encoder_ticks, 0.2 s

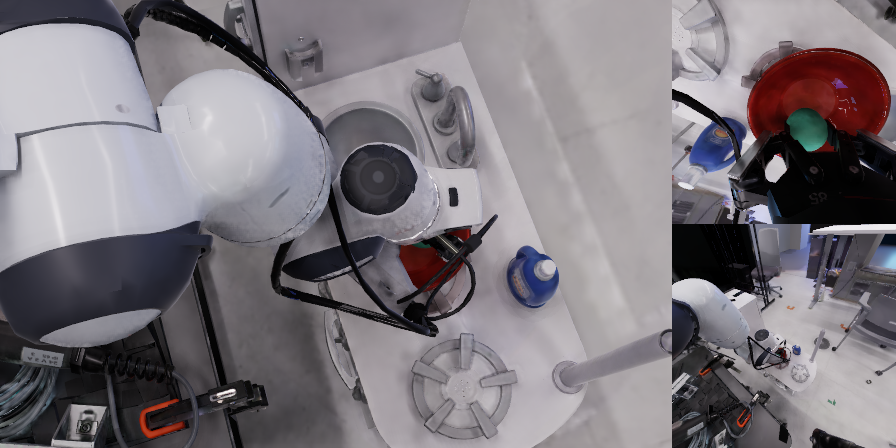R joints 1 82 3 -89 -6 185 -27, 618 60 59, 24 6 -97, -55 83 -9, 52. Camera 440 -183 1130, 6 25 -97, 97 -24 0
2064,2982,2079,1034,1981,4152,1742,52

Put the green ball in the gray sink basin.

2059,2965,2081,1017,1979,4144,1741,12
